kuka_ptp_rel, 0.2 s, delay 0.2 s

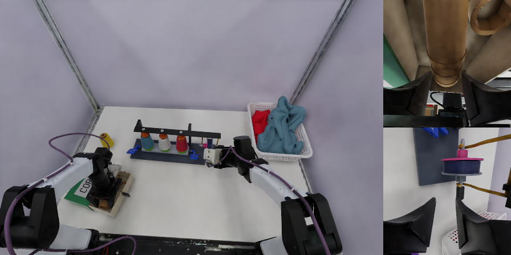R joints 15 87 49 -7 -23 -74, 384 -171 102, 54 54 -64, 78 -5 62, 37. L joints 0 85 47 -60 -1 4, 164 312 42, -12 2 -99, -7 -100 -1, 56. Camera -73 -54 849, 63 3 -77, 5 -100 0

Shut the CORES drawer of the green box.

R: PTP_REL {A1 3.44, A2 -0.37, A3 -1.41, A4 1.92, A5 1.29, A6 4.63}
R: GRIP(36.4)
L: PTP_REL {A1 -0.31, A2 -0.16, A3 0.51, A4 -0.68, A5 -0.33, A6 -0.36}
L: GRIP(56.0)
